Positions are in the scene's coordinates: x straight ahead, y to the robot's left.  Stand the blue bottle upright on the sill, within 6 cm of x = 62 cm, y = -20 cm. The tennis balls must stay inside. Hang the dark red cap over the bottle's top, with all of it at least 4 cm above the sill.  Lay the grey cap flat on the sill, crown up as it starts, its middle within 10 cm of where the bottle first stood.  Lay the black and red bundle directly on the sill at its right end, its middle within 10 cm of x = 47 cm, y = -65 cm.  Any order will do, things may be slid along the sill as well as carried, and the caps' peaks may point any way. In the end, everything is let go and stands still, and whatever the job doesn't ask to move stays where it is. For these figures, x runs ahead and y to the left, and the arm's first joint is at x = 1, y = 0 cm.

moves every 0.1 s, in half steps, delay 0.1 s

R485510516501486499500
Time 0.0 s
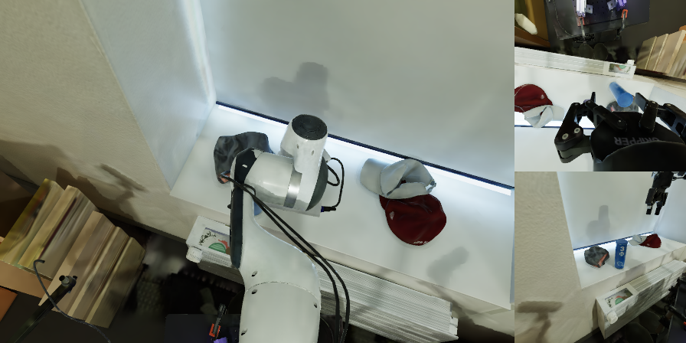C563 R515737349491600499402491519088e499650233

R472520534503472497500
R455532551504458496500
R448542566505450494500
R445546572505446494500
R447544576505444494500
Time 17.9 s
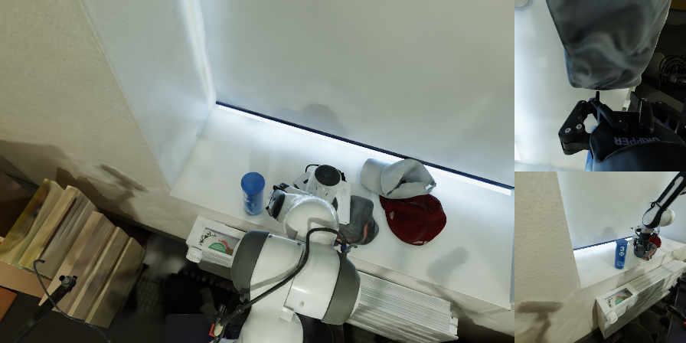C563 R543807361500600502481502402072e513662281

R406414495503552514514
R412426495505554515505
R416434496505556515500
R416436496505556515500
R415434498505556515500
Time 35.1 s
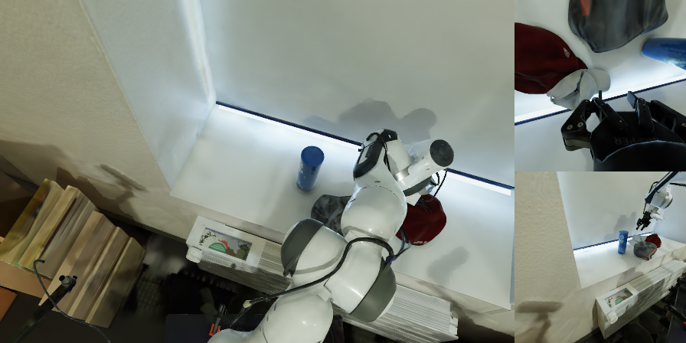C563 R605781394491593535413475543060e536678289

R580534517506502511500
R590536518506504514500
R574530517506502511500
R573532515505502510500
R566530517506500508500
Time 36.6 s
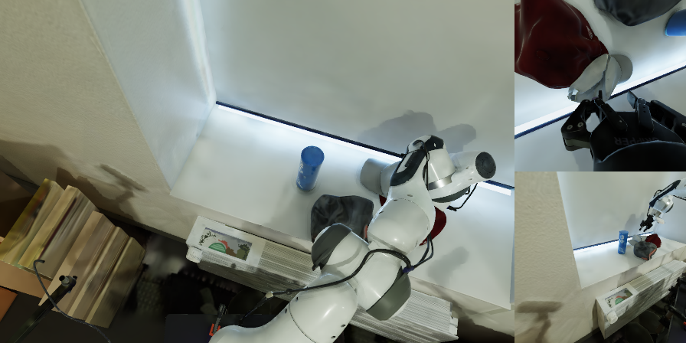C563 R631789396485591539419466548060e552702293

R521514506503502506500
R516512506503502506500
R510510507
R506508505
R506508505
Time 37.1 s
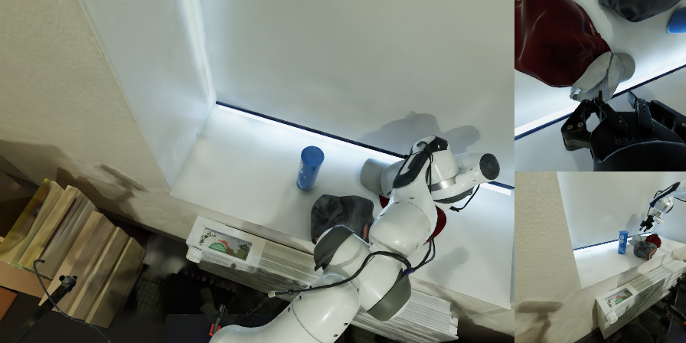C563 R634790396484590540420465548060e554705293

R506508503
R506508503
R506506503
R503504503
hold
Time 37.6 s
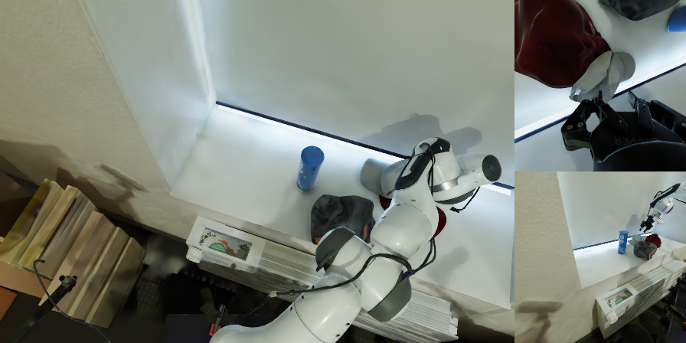C563 R634791396483590541421463548060e555708293

hold
R497498500
hold
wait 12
R492520509
R488540522
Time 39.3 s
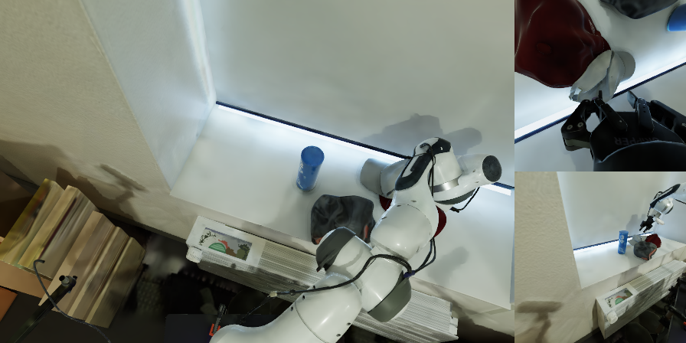C563 R634791397482589541421462548060e555709294

R484560532
R488570540
R496570543
R507550537503504494500
R514540535504506496500
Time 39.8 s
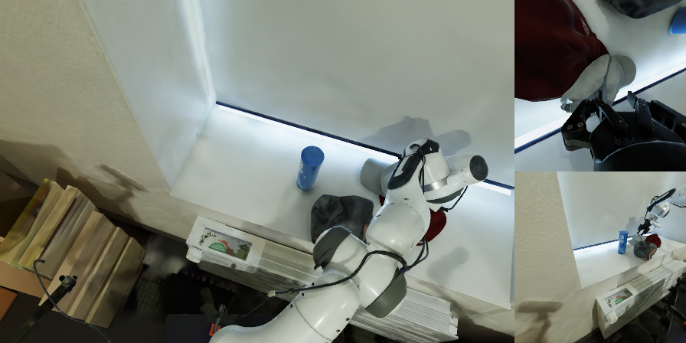C563 R629800400480590539421462548060e555713296

R517532532505506494500
R518530530505504494500
R518526528505504494500
R518526528504504496500
R517526526504504496500
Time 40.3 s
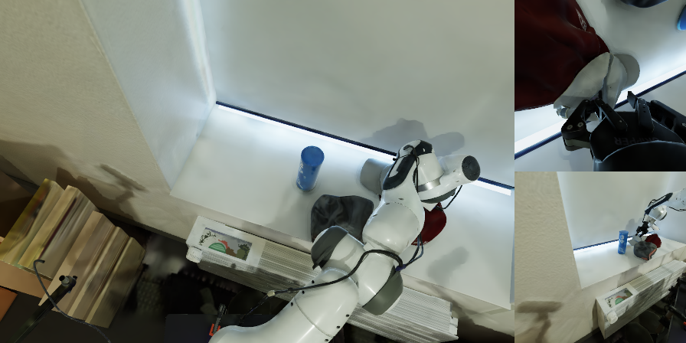C563 R628805402481590539421462548060e554717297

R517528526504502496500
R515528525504502496500
R515526525504502496500
R515520522
R515514519
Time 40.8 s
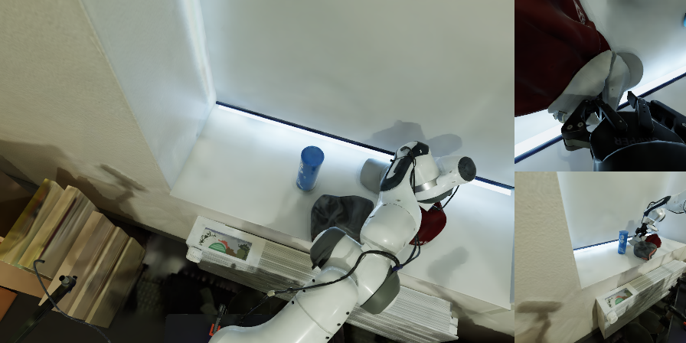C563 R628808404481590540421462548060e554721298

R515508516
R515506514
R513506512
R513508512
R513506512
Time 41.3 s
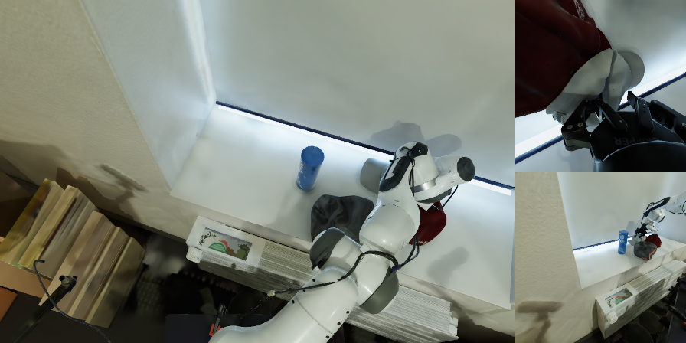C563 R628809405481590540421462548060e555724298

R513504509
R512502505
R507502501
R504502498
R503502497
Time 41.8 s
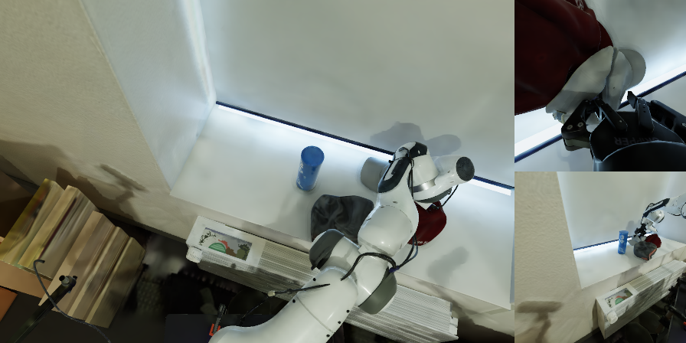C563 R629810407483589542421462549060e555727299

R503502497
R503500497
R503500497499500499460
R503500497499500499460
R503500497500500500460
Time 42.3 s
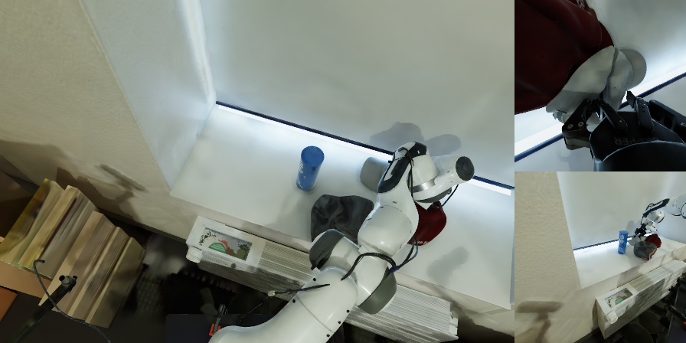C563 R630810406483590541421463549052e555727299

R500500500500500500460
R501500499500500500464
R503500497500500500468
R503500497500500500469
R503500497500500500470
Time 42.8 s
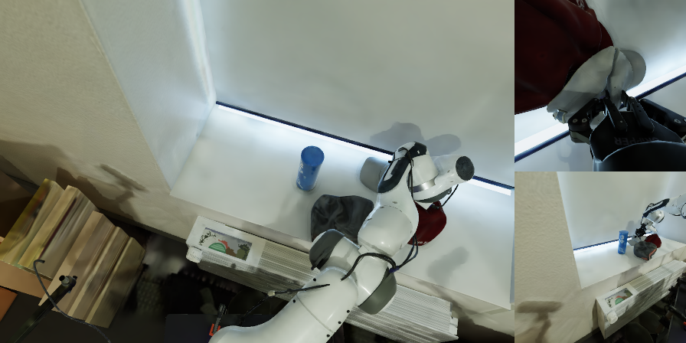C563 R630810406483590541421463549031e555726298

R503500497500500500470
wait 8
R500474497
R498448493
R491404486
R481362480
R455332472
R451358474
R426360465
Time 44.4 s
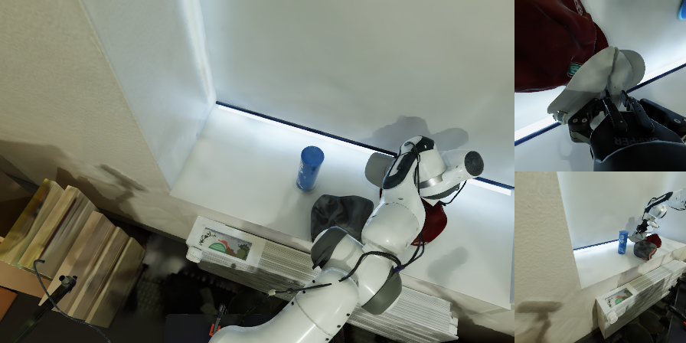C563 R631796406484589542421463549031e554716297

R403370457496496504490
R383366452496496504490
R401392457
R395386455
R392382449
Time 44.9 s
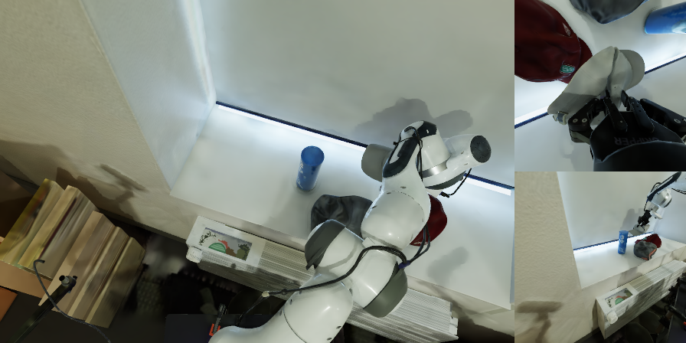C563 R621776402483590541420463547031e547694293

R378374447501500501490
R398400455
R386396452
R372402450503502503490
R355400448
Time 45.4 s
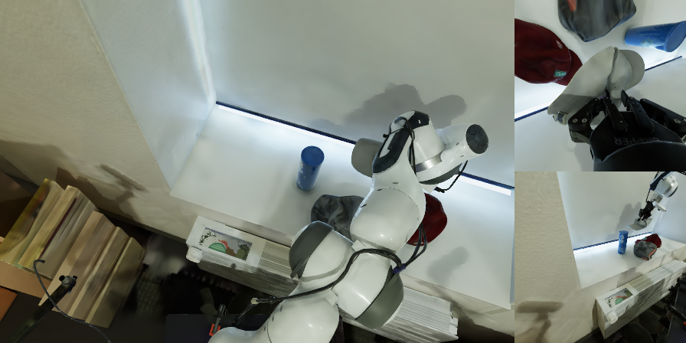C563 R607759398482590540419463546030e537677286

R378422455
R381434458503500503490
R387448461
R384456461
R401462466
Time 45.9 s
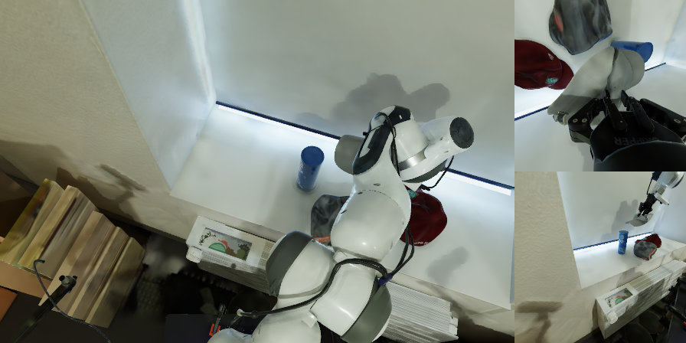C563 R590748394480590539419463545030e526665278

R394464468503502503490
R390468466
R381470467504500501490
R395474469
R393476469
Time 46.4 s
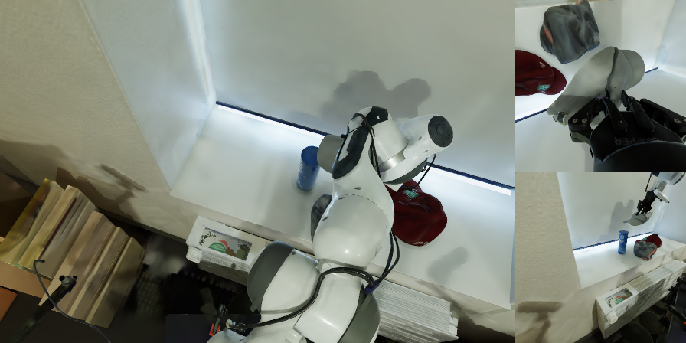C563 R575744392479590539418462544030e519659272

R390480466506502503490
R381484467504502504490
R397486467
R395486466504502501490
R392486466504500501490
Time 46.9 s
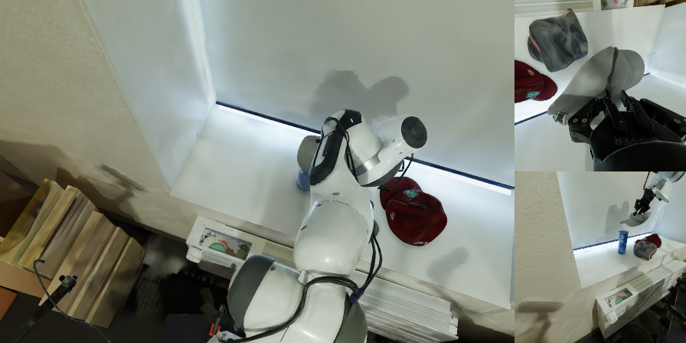C563 R560743391478589539418461543030e512655267

R383488465
R400488467
R398488466
R397488462504502501490
R388488462
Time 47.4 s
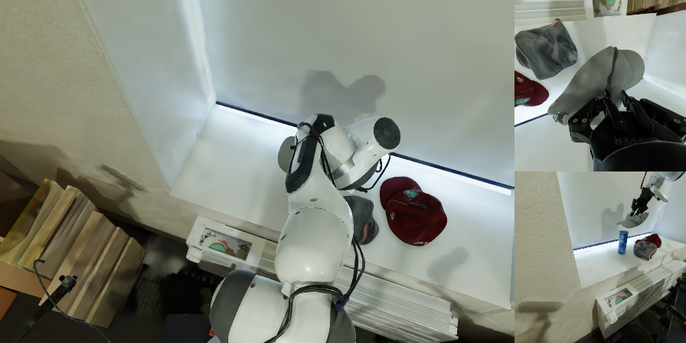C563 R545743390477589539418461541030e506653262

R404488463
R401490463506502503490
R399492462
R392494461504500501490
R409496463
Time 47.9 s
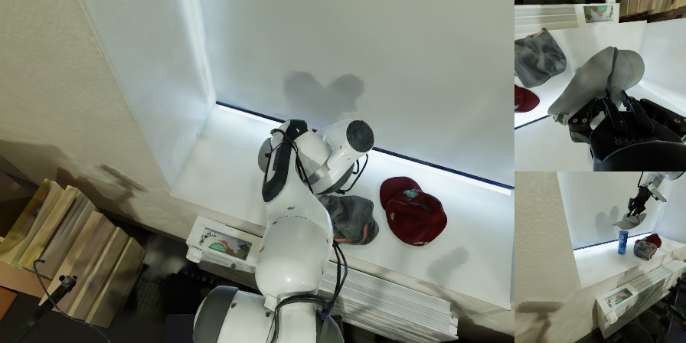C563 R529742388476589539417460540030e501651257

R406502463
R407512466
R399520465504502501490
R415518465
R424530468
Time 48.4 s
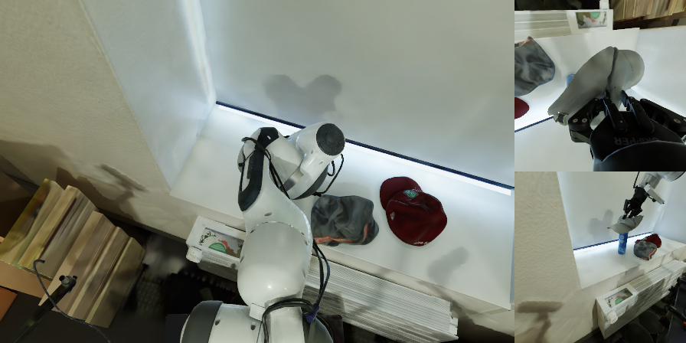C563 R513745387475589539417460538030e498651254

R429544470
R428558472504502501490
R442550474
R454562479
R467572486
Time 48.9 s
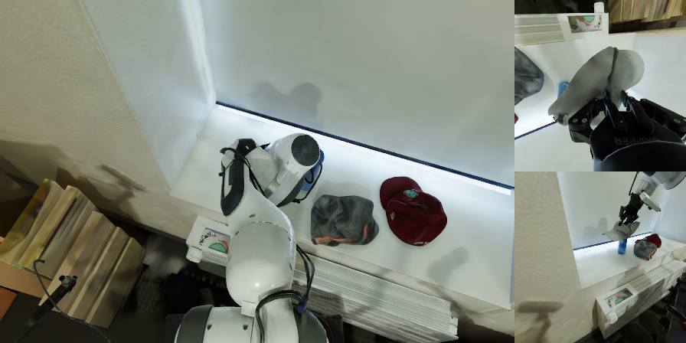C563 R502753386474588540417459538030e496651255

R470588491
R477574490
R484580494
R491582495
R494590497
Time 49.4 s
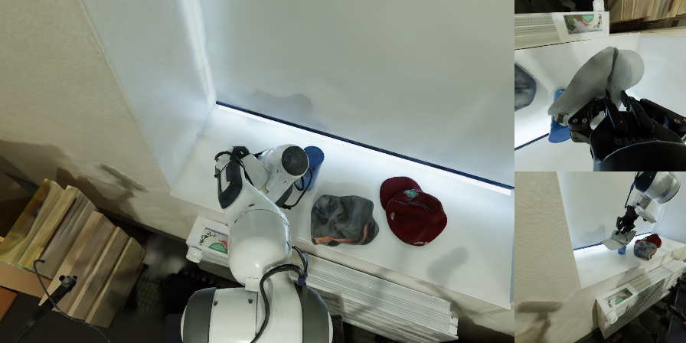C563 R498767388474588540418458539030e498652263

R496574496
R496576499
R496576504
R495582509
R496568507
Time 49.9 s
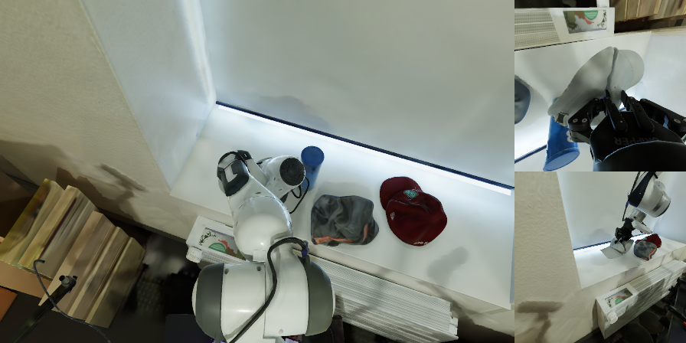C563 R498782388474588540418458539030e501656273

R498574509
R500572508
R500572508
R503560506
R503550503
